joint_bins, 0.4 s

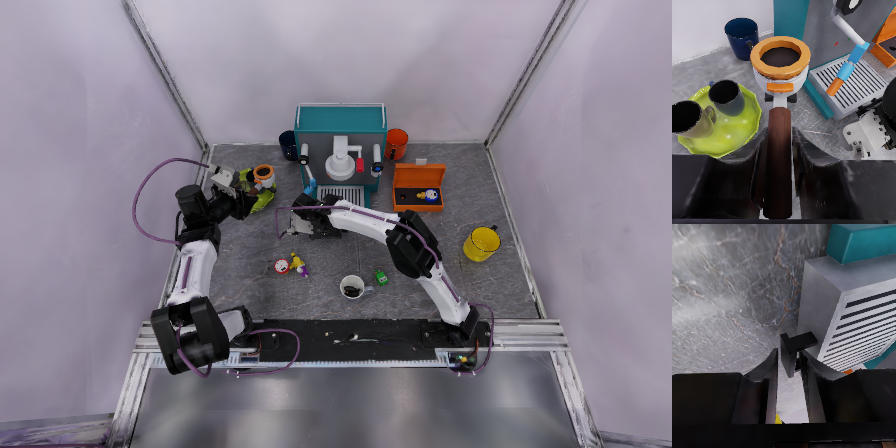R joints 54 133 110 -56 19 -38, 330 36 38, 36 -2 -93, 93 1 36, 22. L joints 16 66 41 3 44 14, 352 286 205, 83 -49 -26, -50 -86 4, 22. Camera -171 29 951, 50 1 -87, 0 -100 -1

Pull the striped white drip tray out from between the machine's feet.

128 127 127 128 128 128 70 128 128 128 128 128 128 0
